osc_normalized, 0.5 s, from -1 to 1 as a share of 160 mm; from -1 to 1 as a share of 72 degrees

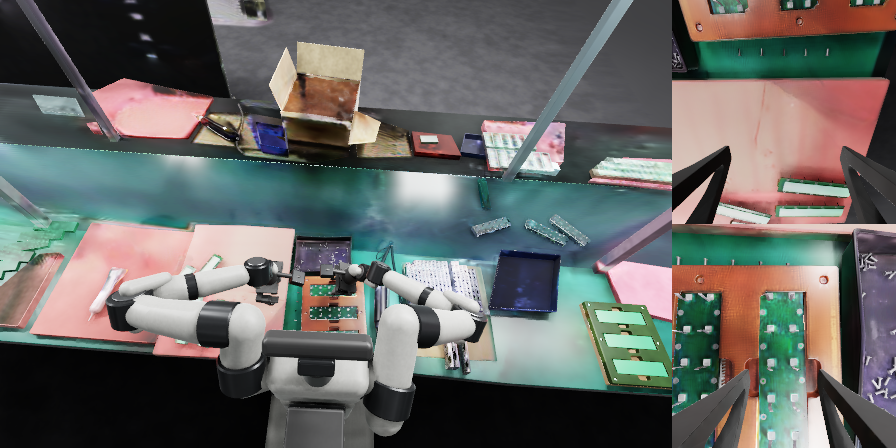R 360 -23 67, -4 53 -84, 100 7 0, 55. L 291 173 168, -5 -1 -100, -100 -1 5, 89. Camera -154 -23 1235, 56 0 -83, 4 -100 3

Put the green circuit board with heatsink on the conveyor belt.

[0.000, 0.005, -0.057, 0.000, 0.000, 0.000, -0.24, 0.000, 0.000, 0.000, 0.000, 0.000, 0.000, -0.99]
